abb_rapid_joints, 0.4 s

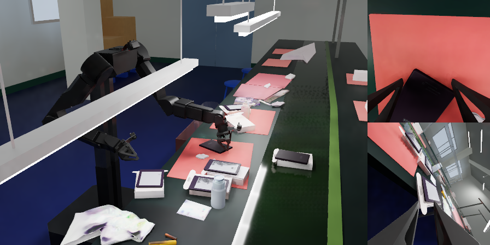R joints 39 12 2 -111 46 -19 12, 243 -291 80, 96 -24 -17, 1 -56 83, 30. L joints 41 7 -11 46 3 20 -69, 599 114 28, 31 4 -95, 13 -99 0, 99. Camera 1007 -1658 821, -33 88 -34, 94 35 0
T_ROB_R: MoveAbsJ [38.9,11.7,2.1,-110.6,45.8,-18.7,12.0], vmax, fine, tool0;
T_ROB_R: g_MoveTo 30.1;
T_ROB_L: MoveAbsJ [41.3,7.2,-11.2,45.6,3.1,20.1,-68.8], vmax, fine, tool0;
T_ROB_L: g_MoveTo 99.1;

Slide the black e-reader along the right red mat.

T_ROB_R: MoveAbsJ [39.1,11.5,2.2,-110.1,46.0,-19.0,11.9], vmax, fine, tool0;
T_ROB_L: MoveAbsJ [41.3,6.8,-11.1,43.1,3.6,20.1,-66.5], vmax, fine, tool0;
T_ROB_L: g_MoveTo 89.9;
